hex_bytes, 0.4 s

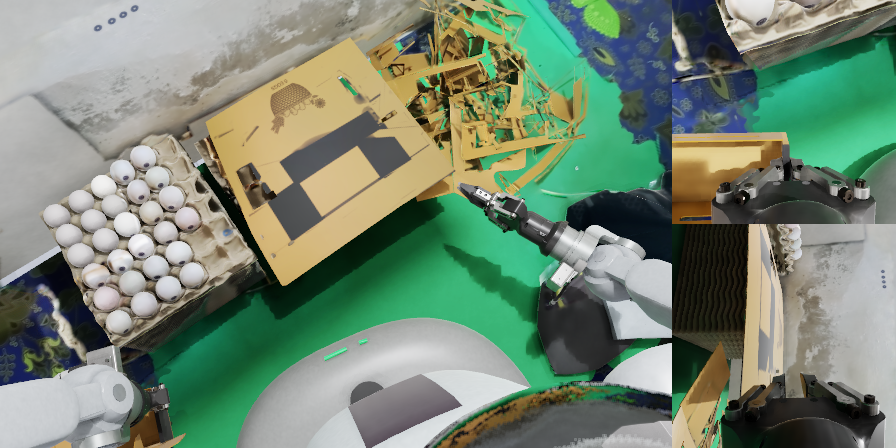R 236 1015 359, -82 11 56, -10 -99 5, 16. L -311 1065 -25, 0 100 -3, 96 1 29, 6. Camera 1245, 0 96 27, 100 0 0

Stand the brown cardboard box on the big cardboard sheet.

7FE804802800800800D0B7FD8332ED83580EC22FAA
